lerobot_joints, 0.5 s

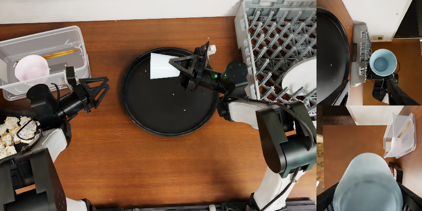R joints 13 113 51 66 -57 95, 417 -15 204, 35 93 5, 0 5 -100, 64. L joints 15 94 37 39 68 -69, 381 189 183, 58 -81 -10, 1 -12 99, 46. Camera 28 47 893, 37 -2 -93, -5 -100 0
{"right_j1.pos": 12.7, "right_j2.pos": 112.8, "right_j3.pos": 51.5, "right_j4.pos": 66.0, "right_j5.pos": -56.9, "right_j6.pos": 94.8, "right_grip.pos": 68, "left_j1.pos": 15.3, "left_j2.pos": 94.4, "left_j3.pos": 37.0, "left_j4.pos": 39.0, "left_j5.pos": 68.0, "left_j6.pos": -68.7, "left_grip.pos": 48}

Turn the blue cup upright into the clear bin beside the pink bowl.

{"right_j1.pos": 13.1, "right_j2.pos": 113.8, "right_j3.pos": 51.6, "right_j4.pos": 66.1, "right_j5.pos": -55.5, "right_j6.pos": 95.6, "right_grip.pos": 63, "left_j1.pos": 7.7, "left_j2.pos": 104.0, "left_j3.pos": 42.8, "left_j4.pos": 49.0, "left_j5.pos": 70.9, "left_j6.pos": -91.3, "left_grip.pos": 49}
